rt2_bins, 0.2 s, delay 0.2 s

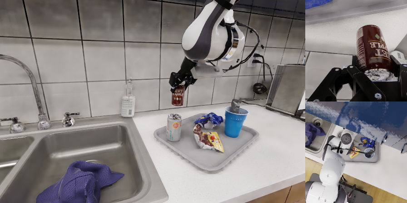R 686 70 316, 50 8 -86, -16 99 0, 59. Camera 99 401 473, 90 -32 -31, -33 -94 2

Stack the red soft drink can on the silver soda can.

0 112 139 130 128 128 128 199
